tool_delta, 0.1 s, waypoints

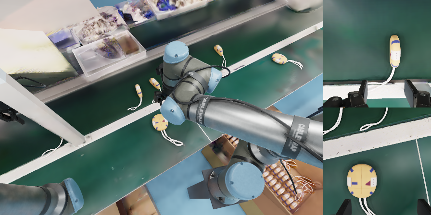R 38 637 407, -2 100 6, 95 -1 30, 87. L -609 649 320, 8 99 -12, 87 -1 49, 56. Camera 822, 0 86 51, 100 0 0

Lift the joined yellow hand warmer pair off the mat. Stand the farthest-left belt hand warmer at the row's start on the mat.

R499459550501493498500 L508522560500498499500
